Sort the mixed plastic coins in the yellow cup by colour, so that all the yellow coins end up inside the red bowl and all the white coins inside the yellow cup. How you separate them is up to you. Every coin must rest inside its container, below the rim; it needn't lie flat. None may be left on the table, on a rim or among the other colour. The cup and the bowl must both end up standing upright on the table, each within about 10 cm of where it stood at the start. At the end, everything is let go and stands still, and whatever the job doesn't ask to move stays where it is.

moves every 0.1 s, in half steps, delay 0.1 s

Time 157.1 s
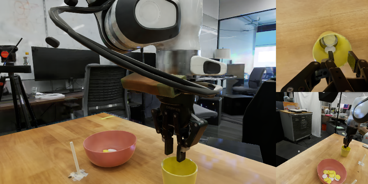C508 R516547350495600497433499574033e436413308

R374520606459430533500
R377540612457426534505
R389546612455424534505
R406546603457428532505
R420544594458432529500
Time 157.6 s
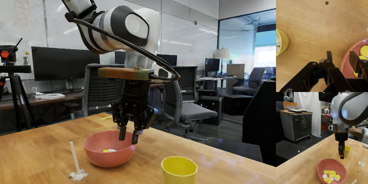C508 R489553371482595473409494540038e434418319

R439546571463446522500
R450548551470458515500
R470546525477474508500
R481542505482486503500
R501522494488492498500
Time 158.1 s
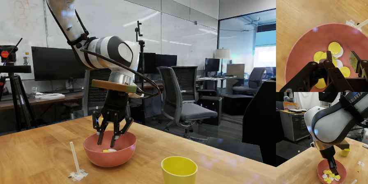C508 R474563382480588457402486517039e435429331

R512504490489496496500
R521492490491496495500
R521486492491496493500
R521486490491498493500
R519488491491498493500
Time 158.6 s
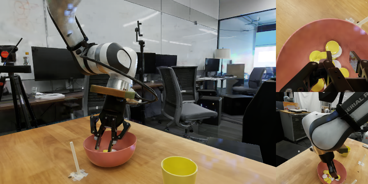C508 R474565382480587456402486516039e435432333

R515490491491500495500
R511494494493500497500
R505498495495502497500
R502502498
hold
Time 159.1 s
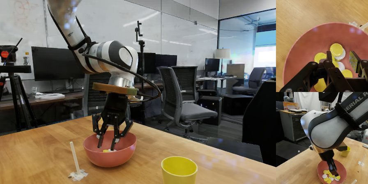C508 R476564381482586453402488516039e435432333

hold
hold
hold
hold
hold
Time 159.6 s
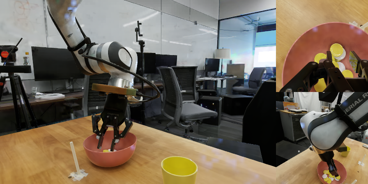C508 R476564381482586452402489516039e435432334

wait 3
R496510490
R495520481
R492528475
R491532473
R492532479
R495528485
R496526488
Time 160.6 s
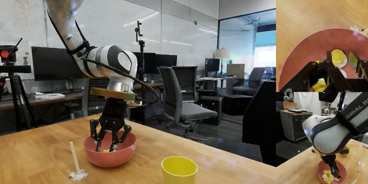C508 R474567377481585451402488517039e435433334

R498524490
R498526490
R498526490
R499524492
R499518496
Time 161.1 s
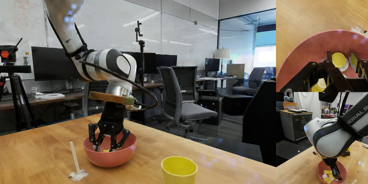C508 R474570375481585451402488516039e435433334

R502514498
R502512500
R502510500
R502510500
R500508498
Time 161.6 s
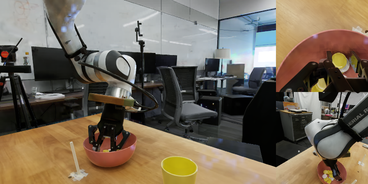C508 R474571375482586451402488516039e436433334

R499504496
hold
R495498497
R495496497
R496496499
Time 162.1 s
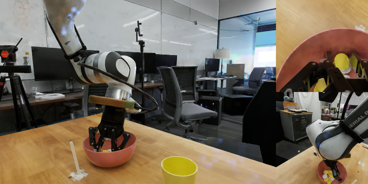C508 R474572375482586453402489516039e436433334

R496498499
R496498501
hold
hold
hold
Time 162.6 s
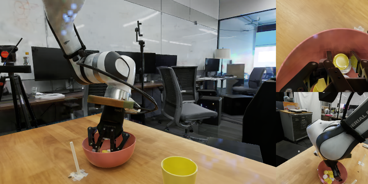C508 R473572375482586453402488516039e436432333

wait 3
R502498502500500500461
R502498502500500500461
R502498502500500500463
R502498502500500500472
R506482511500500500472
